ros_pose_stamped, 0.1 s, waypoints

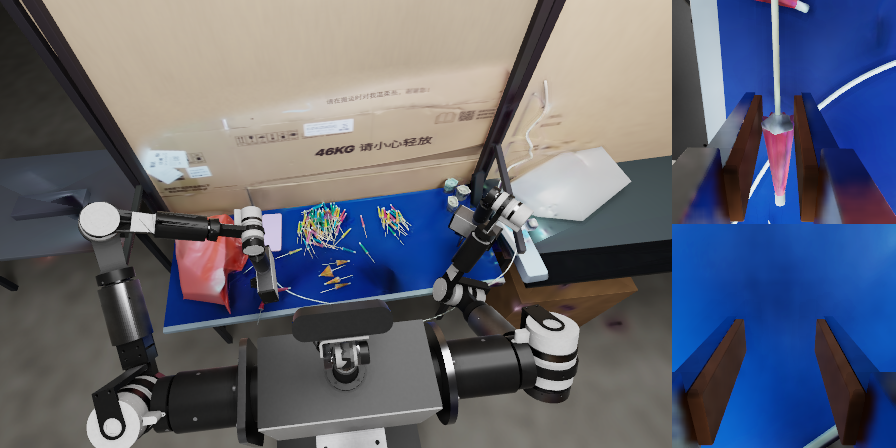R 427 -447 62, 3 0 -100, -70 -71 -2, 29. L 341 184 76, 3 -2 -100, 100 8 2, 13. Camera -160 13 1218, 53 -3 -85, -11 -99 -3
right_pose: {position: {x: 0.4275, y: -0.4473, z: 0.0625}, orientation: {x: -0.924, y: 0.381, z: -0.012, w: 0.005}}
right_gripper: {position: 0.0295}
left_pose: {position: {x: 0.3411, y: 0.1840, z: 0.0756}, orientation: {x: 0.678, y: 0.735, z: 0.003, w: 0.015}}
left_gripper: {position: 0.0129}

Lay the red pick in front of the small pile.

right_pose: {position: {x: 0.4622, y: -0.4044, z: 0.0845}, orientation: {x: -0.918, y: 0.393, z: -0.010, w: 0.042}}
right_gripper: {position: 0.0222}
left_pose: {position: {x: 0.3612, y: 0.1487, z: 0.0855}, orientation: {x: 0.641, y: 0.766, z: 0.008, w: 0.051}}
left_gripper: {position: 0.0105}
